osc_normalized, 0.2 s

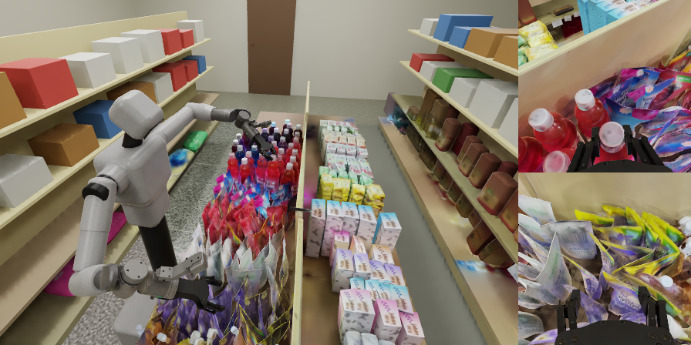R 469 -437 238, 76 31 -57, 37 -93 -1, 72. L 535 295 290, 71 -47 -53, -54 -84 1, 30. Camera 657 -879 974, -13 82 -55, 99 16 0

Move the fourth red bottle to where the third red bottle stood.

[0.000, 0.000, 0.000, 0.000, 0.000, 0.000, -1.00, 0.001, -0.003, 0.371, -0.003, 0.003, 0.003, 1.00]
